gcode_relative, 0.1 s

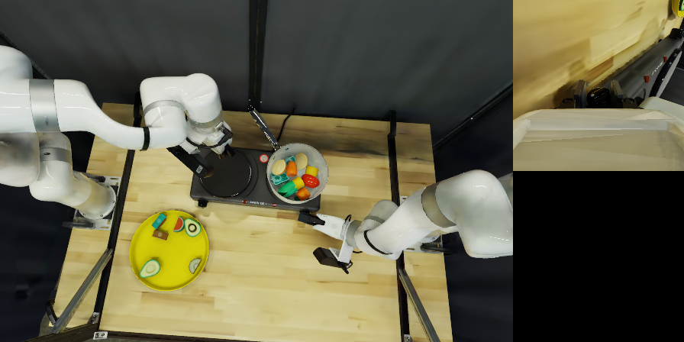R -14 -152 43, 31 71 -63, 3 66 75, 31. L 132 133 241, 0 0 -100, -60 -80 0, 56. Camera -204 3 1084, 31 1 -95, 7 -100 1

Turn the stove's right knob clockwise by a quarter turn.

T1 G91 G1 X-0.1 Y0.4 Z0.0 A1.2 B0.2 C0.3 S23.6
T2 G91 G1 X0.0 Y0.0 Z0.0 A0.0 B0.0 C0.0 S55.8
